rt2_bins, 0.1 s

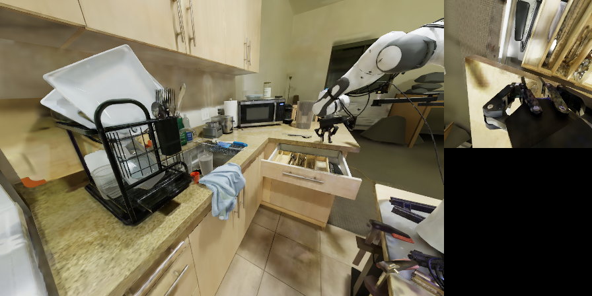R 404 -525 38, -14 -20 -97, 89 40 -21, 32. Camera 327 672 382, 63 -69 -36, -75 -66 -5

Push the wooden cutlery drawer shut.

0 128 140 127 124 131 134 163
